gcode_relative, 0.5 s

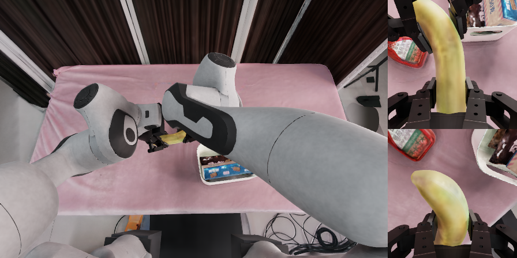R 409 54 196, -21 31 -93, -84 -54 1, 35. L 388 121 196, 5 -37 -93, -99 -14 0, 31. Camera 140 -3 874, 39 3 -92, 4 -100 -1

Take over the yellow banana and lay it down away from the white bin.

T1 G91 G1 X8.9 Y-45.9 Z48.0 A1.1 B-0.1 C-1.0 S85.0
T2 G91 G1 X-4.5 Y7.4 Z-1.7 A0.0 B0.0 C0.0 S0.2
